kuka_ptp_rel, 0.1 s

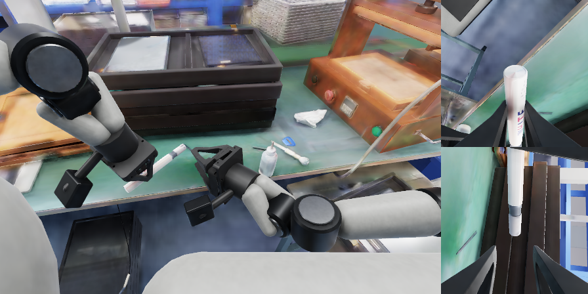R joints -43 47 -95 -138 -57 41 4, 359 104 117, 64 75 -15, 10 12 99, 35. L joints -76 89 -74 -138 -96 -63 -2, 319 206 115, 16 -13 -98, 64 77 0, 15. Torso joints 474. Base. Camera 63 60 455, 70 0 -72, 0 -100 0

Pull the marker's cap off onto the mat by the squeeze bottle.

R: PTP_REL {A1 0.45, A2 -2.29, A3 0.84, A4 1.53, A5 0.16, A6 0.12, A7 -0.80}
R: GRIP(36.0)
L: GRIP(0.0)
